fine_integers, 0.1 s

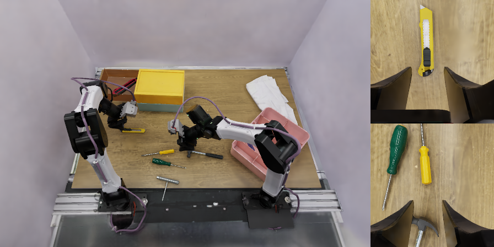R 240 61 64, -6 75 -65, 100 7 -1, 42. L 346 324 76, -5 -53 -85, -100 7 2, 47. Camera -165 43 961, 50 -1 -87, -1 -100 0
23968,6100,6372,-16422,-17559,-7362,4183,34572,32408,7597,18314,-19493,5083,4710

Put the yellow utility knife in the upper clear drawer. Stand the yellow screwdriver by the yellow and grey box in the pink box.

23769,6646,6731,-15951,-17519,-7511,4304,34579,32410,7602,18315,-19496,5085,4728
